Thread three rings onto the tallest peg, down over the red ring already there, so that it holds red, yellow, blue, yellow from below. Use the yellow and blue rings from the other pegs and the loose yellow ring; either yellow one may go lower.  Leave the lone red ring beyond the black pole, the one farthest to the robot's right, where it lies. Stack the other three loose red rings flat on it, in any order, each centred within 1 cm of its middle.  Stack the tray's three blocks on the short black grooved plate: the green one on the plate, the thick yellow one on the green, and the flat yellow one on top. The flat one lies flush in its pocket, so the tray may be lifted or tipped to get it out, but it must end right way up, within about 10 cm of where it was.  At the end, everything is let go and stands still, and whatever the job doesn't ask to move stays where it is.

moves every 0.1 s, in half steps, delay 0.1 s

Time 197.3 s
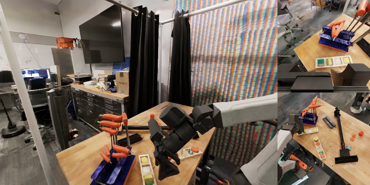C515 R513595328433574495494501600053

R493510481502488507500
R494512484500488506500
R497510487501490504500
R498506491501494504500
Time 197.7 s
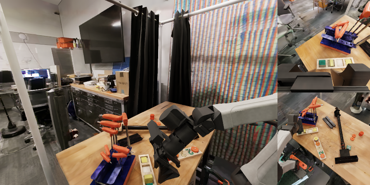C515 R513595327432573493490500600053

R498506493501494504500
R500508494501494504500
R500508494
R501504496
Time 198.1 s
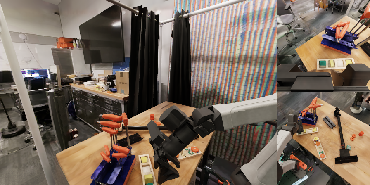C515 R513596326432573493489500599053

R499498498
R497494497
hold
hold
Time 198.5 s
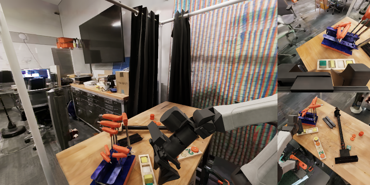C515 R512596326430571492488499599053

hold
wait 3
R490518499
R478534498
R478534498
